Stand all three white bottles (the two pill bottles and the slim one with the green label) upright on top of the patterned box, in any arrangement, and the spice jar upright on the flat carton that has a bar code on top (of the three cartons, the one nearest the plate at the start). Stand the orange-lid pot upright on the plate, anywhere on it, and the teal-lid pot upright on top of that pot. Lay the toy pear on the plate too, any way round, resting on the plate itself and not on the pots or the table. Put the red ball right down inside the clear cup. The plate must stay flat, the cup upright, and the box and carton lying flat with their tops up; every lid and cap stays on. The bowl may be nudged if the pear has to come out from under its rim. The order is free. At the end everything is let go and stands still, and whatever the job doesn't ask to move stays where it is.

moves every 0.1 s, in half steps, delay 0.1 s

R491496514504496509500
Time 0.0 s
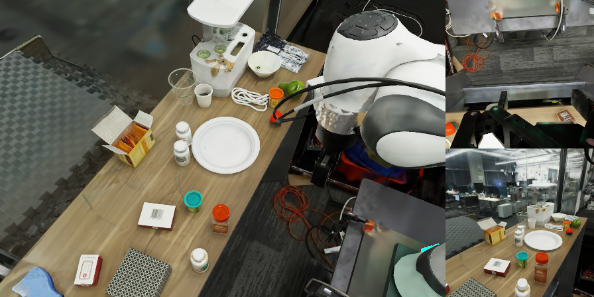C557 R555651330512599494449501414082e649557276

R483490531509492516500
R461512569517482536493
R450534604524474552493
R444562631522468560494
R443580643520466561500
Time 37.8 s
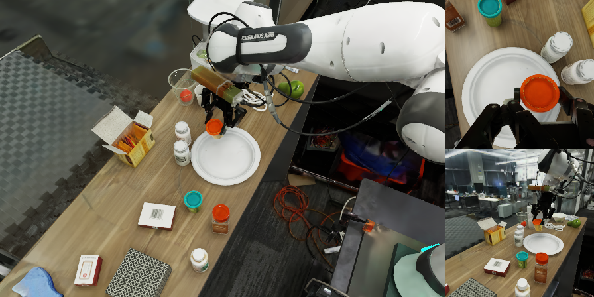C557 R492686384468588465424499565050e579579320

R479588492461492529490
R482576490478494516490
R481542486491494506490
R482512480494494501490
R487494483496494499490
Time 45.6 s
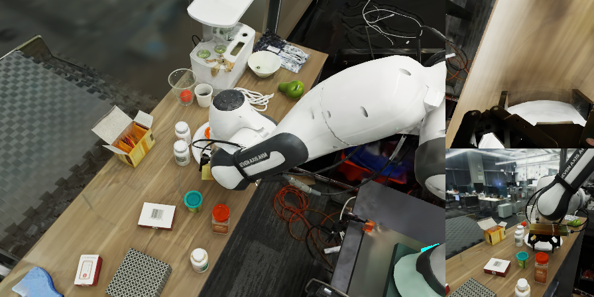C557 R500714360499600500400499504081e575576305

R497500504
R498494500
R500492498
R502492498
R502494498
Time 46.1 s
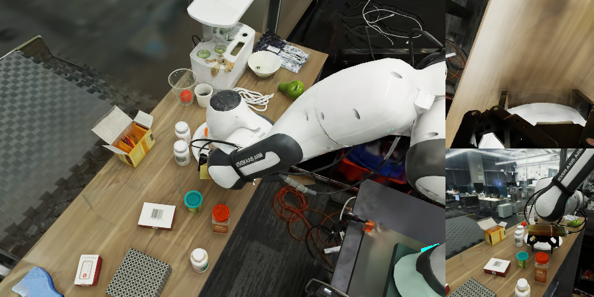C557 R499715361500600500400500504081e573577305

R503494496
R503494496
R505494497
R505494497
R505494497
R505496497
R505498495
R505500495
R505502497
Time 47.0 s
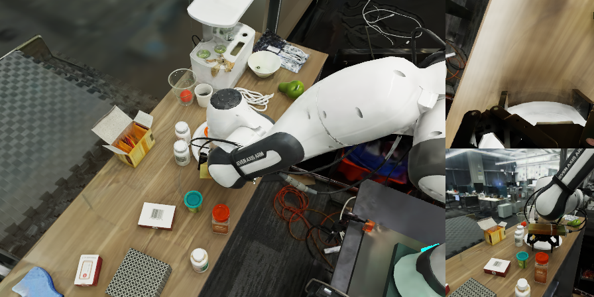C557 R499714361499600500400499504081e574577305

hold
hold
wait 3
R496488491
R496474479
R501456484
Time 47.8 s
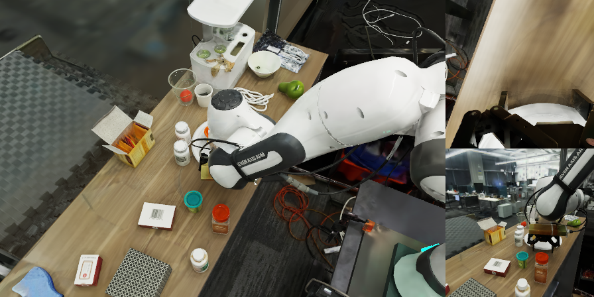C557 R500714360500600500400500504081e574576305

R508442493
R534442534502512498500
R557448569505522497500
R586462608509538496500
R601472632511548494500
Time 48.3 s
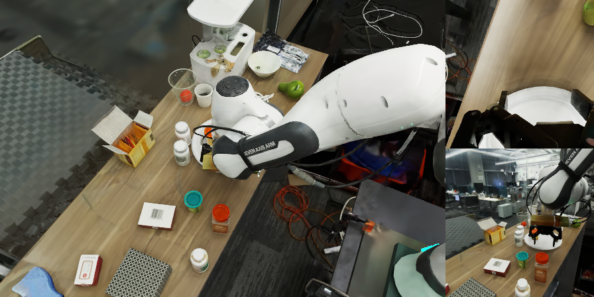C557 R503705365498600501400498509081e579572304

R607478641514560493500
R606480645516568491500
R604480645519576490500
R600482646519580486500
R597486649518582483500
